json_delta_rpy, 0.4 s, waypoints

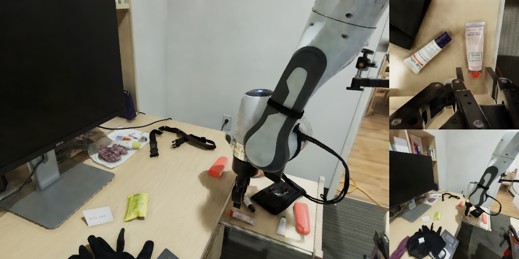R 479 -208 -11, 2 -1 -100, -18 98 -1, 31. Camera 262 384 536, 49 -74 -46, -82 -57 5

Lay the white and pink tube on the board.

{"arm": {"position": {"x": -9.6, "y": 2.7, "z": 105.4}, "rotation": {"roll": 0.7, "pitch": 1.8, "yaw": -0.1}, "grip": 0.35}}
